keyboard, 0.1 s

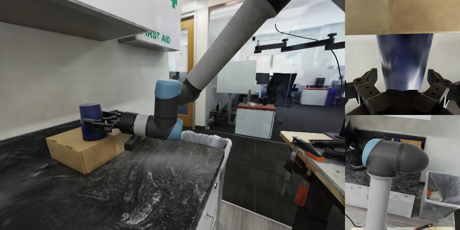R -273 136 466, -98 -14 15, -15 0 -99, 85. Camera 287, -1 28 96, 100 3 0

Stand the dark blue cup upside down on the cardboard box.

> d19 r13 s3
